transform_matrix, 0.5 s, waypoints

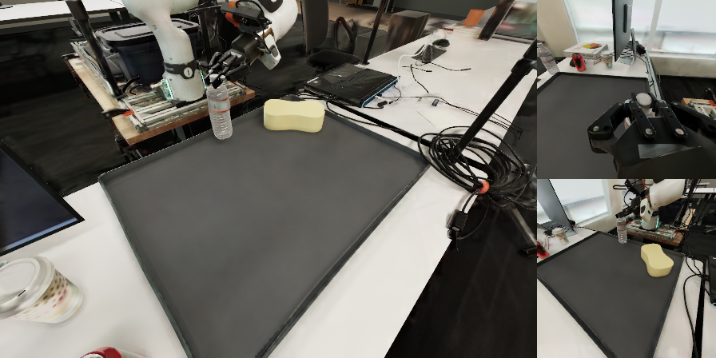R 359 -66 223, 8 -93 -37, -100 -10 2, 30. Camera 910 -357 469, -51 46 -72, 67 74 1
matrix: 0.058 -0.995 0.080 0.359 -0.367 -0.095 -0.925 -0.066 0.928 0.024 -0.371 0.223; gripper: 0.030

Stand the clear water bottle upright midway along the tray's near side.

matrix: 0.030 -0.997 0.075 0.354 -0.374 -0.081 -0.924 -0.042 0.927 0.000 -0.375 0.183; gripper: 0.007
